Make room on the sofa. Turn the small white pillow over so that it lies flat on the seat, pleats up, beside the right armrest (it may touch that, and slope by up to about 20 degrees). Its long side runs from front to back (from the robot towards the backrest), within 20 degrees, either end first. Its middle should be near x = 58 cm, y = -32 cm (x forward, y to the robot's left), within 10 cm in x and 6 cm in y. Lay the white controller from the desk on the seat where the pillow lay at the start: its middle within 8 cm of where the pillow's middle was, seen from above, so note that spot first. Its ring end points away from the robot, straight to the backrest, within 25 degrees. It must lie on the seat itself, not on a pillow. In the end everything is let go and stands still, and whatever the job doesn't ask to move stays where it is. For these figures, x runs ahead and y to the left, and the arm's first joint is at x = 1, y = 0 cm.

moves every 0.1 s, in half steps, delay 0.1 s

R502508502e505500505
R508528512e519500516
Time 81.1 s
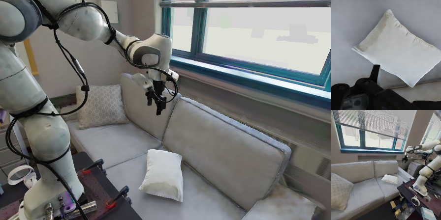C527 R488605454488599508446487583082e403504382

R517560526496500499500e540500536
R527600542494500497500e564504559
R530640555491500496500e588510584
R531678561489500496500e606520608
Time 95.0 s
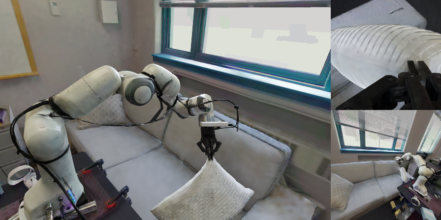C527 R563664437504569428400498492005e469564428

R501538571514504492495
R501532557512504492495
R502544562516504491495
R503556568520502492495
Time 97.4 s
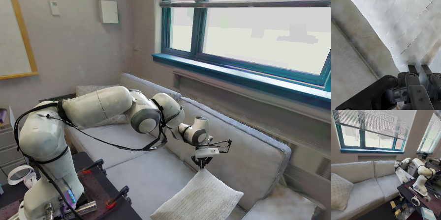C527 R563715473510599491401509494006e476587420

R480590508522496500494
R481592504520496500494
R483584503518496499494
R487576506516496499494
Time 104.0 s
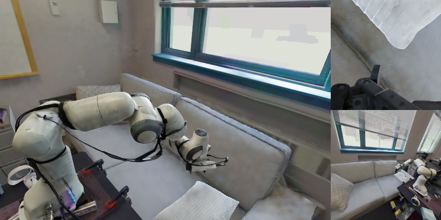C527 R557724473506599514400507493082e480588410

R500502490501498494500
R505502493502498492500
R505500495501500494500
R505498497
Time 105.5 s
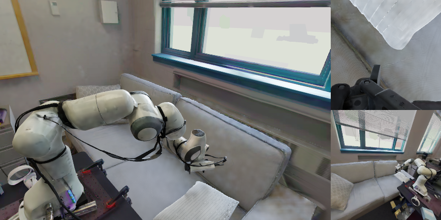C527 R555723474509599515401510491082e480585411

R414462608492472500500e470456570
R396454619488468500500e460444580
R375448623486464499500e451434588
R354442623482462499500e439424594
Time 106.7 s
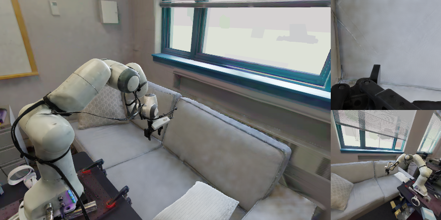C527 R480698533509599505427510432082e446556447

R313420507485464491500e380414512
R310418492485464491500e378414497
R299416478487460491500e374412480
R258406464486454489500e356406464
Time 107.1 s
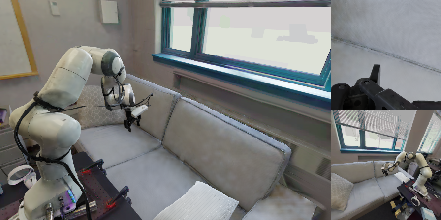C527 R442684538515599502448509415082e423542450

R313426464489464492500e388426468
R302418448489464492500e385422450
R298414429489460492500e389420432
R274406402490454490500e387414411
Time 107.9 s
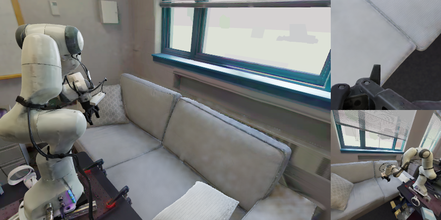C527 R382664523523597505487508401082e393522435

R308418325493454495500e455430365
R319418307493452495500e476434359
R346424295493454497500e500440362
R375432293492454498500e523448368
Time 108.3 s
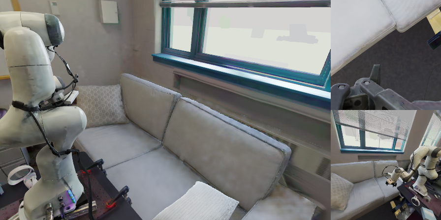C527 R353654498525596509512507401082e385513418

R399440293490456500500e543456380
R419450295490458500500e559464395
R436456300490458500500e570472410
R456462306490460500500e577478425
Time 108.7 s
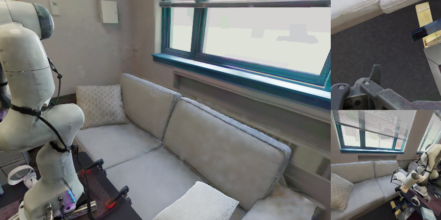C527 R336648468523596513536504407082e389507402

R470468315488460500500e585484441
R483472324488462500500e588490456
R493476336488464500500e587494470
R502480350488468500500e585498482
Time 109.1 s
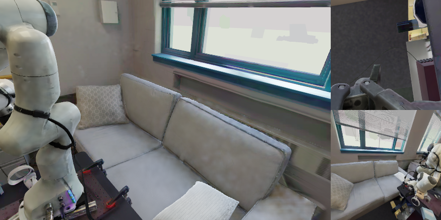C527 R331646437521597515557500418082e400504393

R508482365488470500500e579502493
R513484380488474500500e573504500
R514484397488476500500e566506505
R513484413488480498500e555506509
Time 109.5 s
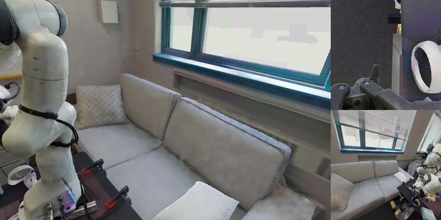C527 R333646420519597514568497426082e408504391

R512484429490484498500e547506511
R507484444490488498500e537506509
R501484462492492498500e527504507
R496482477494496499500e517504505
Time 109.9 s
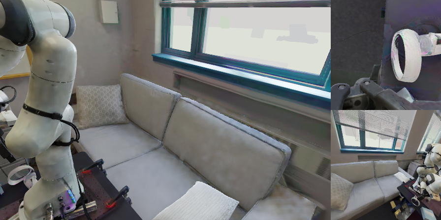C527 R336646410518597513574495433082e414505392

R494482489
R491482492
R491482494
R491484494
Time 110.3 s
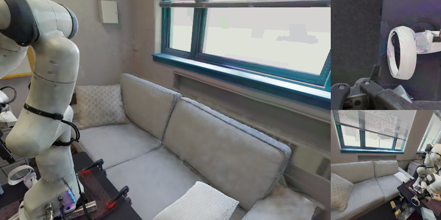C527 R337646408518598512574495433082e416505392

R489484496
R490488500
R491492502
R495498503
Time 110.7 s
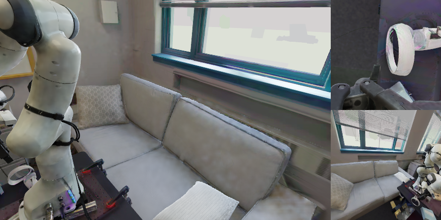C527 R336644408518598511574494433082e417506393

hold
hold
hold
hold
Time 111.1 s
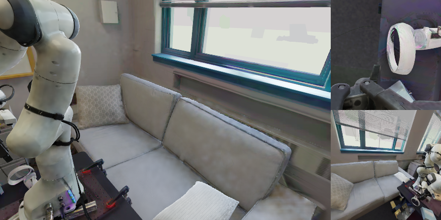C527 R335644408518598511575493434082e417506393

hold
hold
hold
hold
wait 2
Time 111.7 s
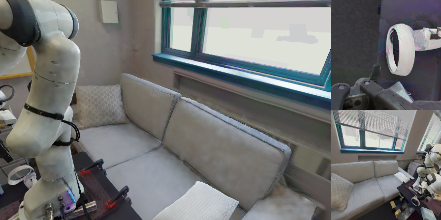C527 R336644408519598511575493434082e415505393

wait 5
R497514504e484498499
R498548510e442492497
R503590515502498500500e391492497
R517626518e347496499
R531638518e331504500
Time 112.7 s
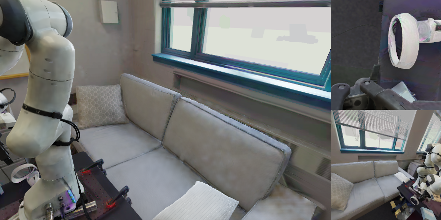C527 R335652408518598510575493434082e406505393

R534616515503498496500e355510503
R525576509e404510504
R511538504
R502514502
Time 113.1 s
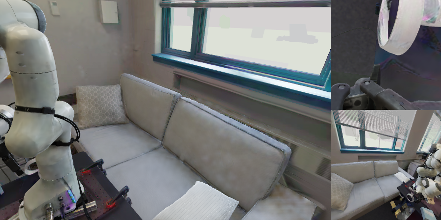C527 R339666410520597510575491435082e390505393

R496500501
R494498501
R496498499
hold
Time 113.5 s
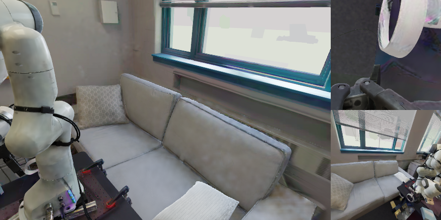C527 R339667410520597511575492435082e387506393

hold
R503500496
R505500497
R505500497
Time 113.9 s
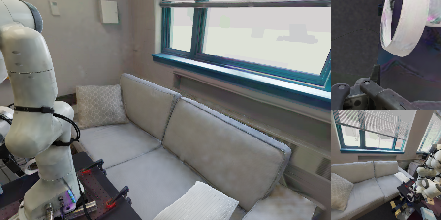C527 R338667411519597512575493435082e387506393

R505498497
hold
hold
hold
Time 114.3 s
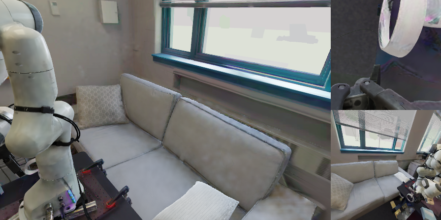C527 R339667410519597512575493435082e388506393

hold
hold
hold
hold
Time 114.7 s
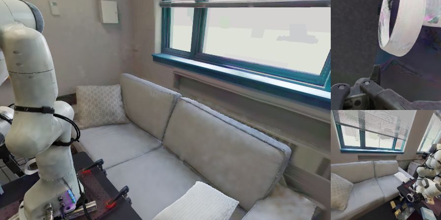C527 R339666410519598512575493435082e388506393

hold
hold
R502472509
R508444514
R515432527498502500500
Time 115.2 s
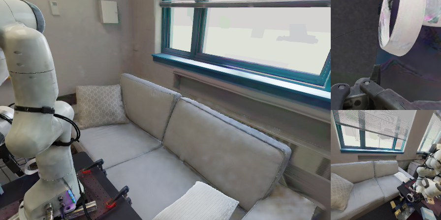C527 R339665410519598512575493434082e391505393

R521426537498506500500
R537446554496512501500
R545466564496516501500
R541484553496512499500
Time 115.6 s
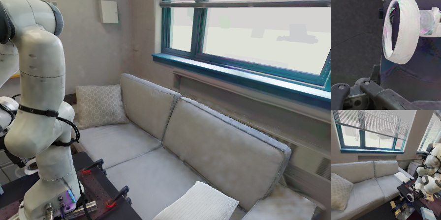C527 R341657416519598511571494430082e403504394

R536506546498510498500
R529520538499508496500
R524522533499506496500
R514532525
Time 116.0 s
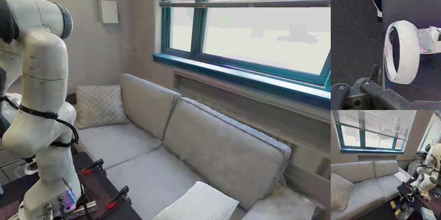C527 R346656422519598508566494425082e408505394

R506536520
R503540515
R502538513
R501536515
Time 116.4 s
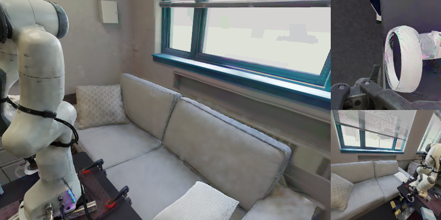C527 R347660423519598507564493424082e403505395

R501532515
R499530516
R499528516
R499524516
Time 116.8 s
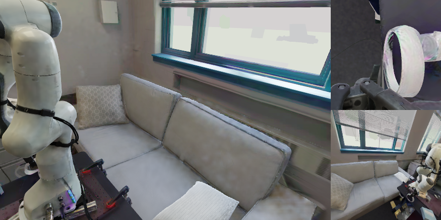C527 R347663423519598507565493424082e398505396

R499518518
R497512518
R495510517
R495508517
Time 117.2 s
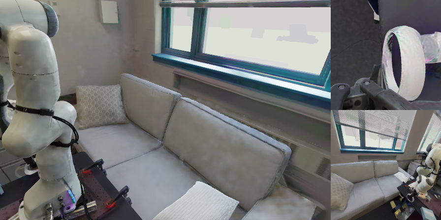C527 R348665422519598507565492424082e396505396

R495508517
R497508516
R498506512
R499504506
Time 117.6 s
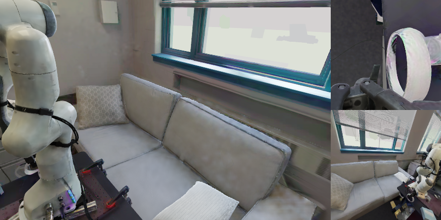C527 R347665424520598507565493424082e394505397

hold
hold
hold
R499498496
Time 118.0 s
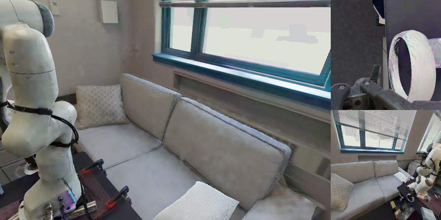C527 R347666425520598508565492424082e392505397

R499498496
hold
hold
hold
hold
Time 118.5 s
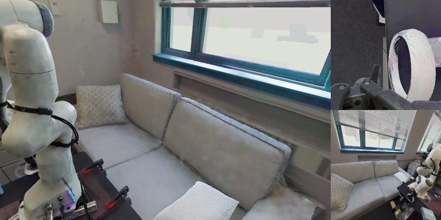C527 R347666425520598508565492424082e392505397

R500498498500500502460
R500498498500500502460
R502498498500500502460
R502498498500500500460
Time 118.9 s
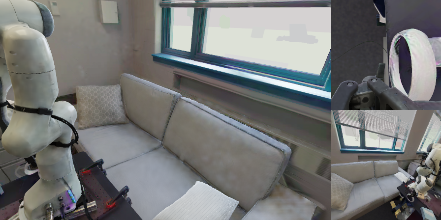C527 R347666425520598508565493424063e392505397

R503498496500500500460
R503498496500500500460
R503498496500500500460
R500498498500500500464
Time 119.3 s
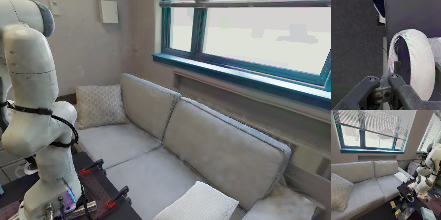C527 R347666425520598508565493424036e392505397

R500498500500500500465
R500498502500500500465
R500500502500500500465
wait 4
R495458505
R488414510
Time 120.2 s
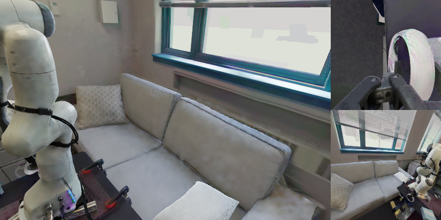C527 R347666425520598508565493424035e395505396

R483376513
R477350512
R482384501
R490426490495502503490
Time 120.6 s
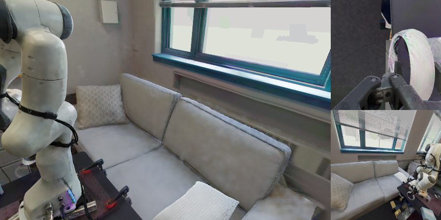C527 R345651429521597510565494425035e410505394

R497468483494502501490
R501492482494500497490
R503502482494500497490
R503502484495500495490
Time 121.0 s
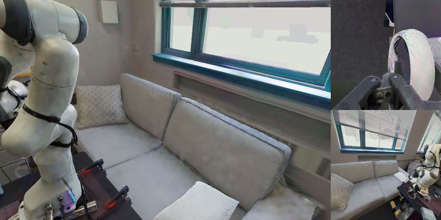C527 R344644429518598510565496424035e420506392

R500500488
R497500493
R496500499
R496500501
